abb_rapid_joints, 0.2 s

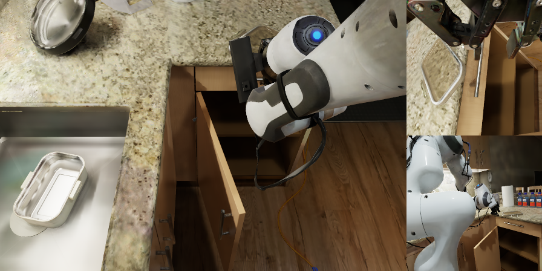R joints 62 31 -37 -126 13 187 104, 654 248 64, 65 3 -76, -75 -14 -64, 39. Camera 2 424 624, 63 -2 -78, -3 -100 0
MoveAbsJ [61.7,30.7,-37.5,-125.9,12.7,186.8,103.9], vmax, fine, tool0;
g_MoveTo 39.4;

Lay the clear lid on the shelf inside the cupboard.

MoveAbsJ [55.1,42.8,-34.0,-113.8,16.6,193.1,108.9], vmax, fine, tool0;
g_MoveTo 39.3;
